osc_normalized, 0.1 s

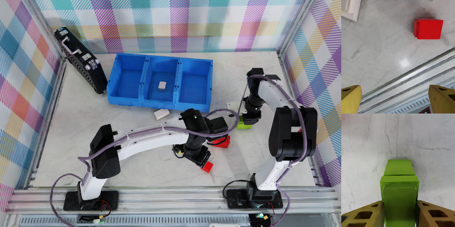R 311 -311 72, 1 1 -100, 100 3 1, 31. L 123 -67 136, 0 0 -100, -55 -84 0, 68. Camera -165 -12 950, 50 1 -87, -1 -100 -2

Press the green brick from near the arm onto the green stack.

[0.001, 0.003, 0.000, 0.000, 0.000, 0.000, 1.00, 0.000, 0.000, 0.000, 0.000, 0.000, 0.000, -0.41]
